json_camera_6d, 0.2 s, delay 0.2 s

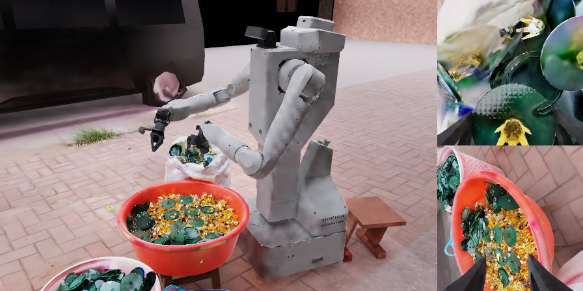R -340 15 2026, -18 89 -42, -9 41 91, 39. L -138 21 2180, -39 50 77, 92 21 33, 76. Camera 1078, 0 -94 -34
{"right": {"position": [-0.340, 0.015, 2.026], "rotation": [-0.979, -0.202, -0.002, -0.086, 0.411, 0.907], "gripper": 0.039}, "left": {"position": [-0.138, 0.021, 2.180], "rotation": [-0.001, -0.839, 0.544, 0.921, 0.212, 0.328], "gripper": 0.076}}

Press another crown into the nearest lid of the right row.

{"right": {"position": [-0.338, 0.017, 2.026], "rotation": [-0.980, -0.198, -0.003, -0.086, 0.409, 0.908], "gripper": 0.040}, "left": {"position": [-0.134, 0.028, 2.194], "rotation": [-0.033, -0.841, 0.541, 0.913, 0.195, 0.359], "gripper": 0.036}}
